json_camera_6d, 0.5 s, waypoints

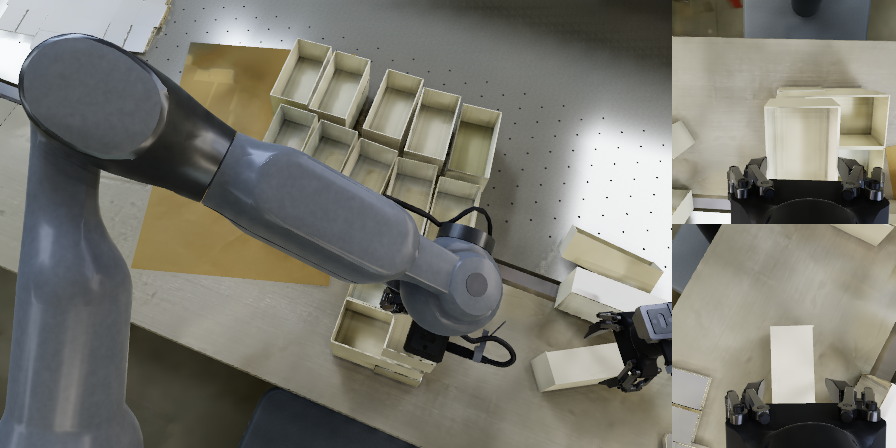R 409 213 864, -13 43 89, -13 -90 41, 71. L 125 139 809, 5 31 95, -94 -31 15, 77. Camera 967, 0 -43 -90
{"right": {"position": [0.409, 0.213, 0.864], "rotation": [-0.983, 0.060, -0.174, -0.129, -0.901, 0.414], "gripper": 0.071}, "left": {"position": [0.125, 0.139, 0.809], "rotation": [-0.336, 0.901, -0.275, -0.940, -0.305, 0.149], "gripper": 0.077}}

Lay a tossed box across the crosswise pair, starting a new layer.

{"right": {"position": [0.406, 0.227, 0.890], "rotation": [-0.982, 0.068, -0.175, -0.137, -0.895, 0.424], "gripper": 0.066}, "left": {"position": [0.124, 0.148, 0.832], "rotation": [-0.332, 0.901, -0.278, -0.942, -0.303, 0.141], "gripper": 0.075}}
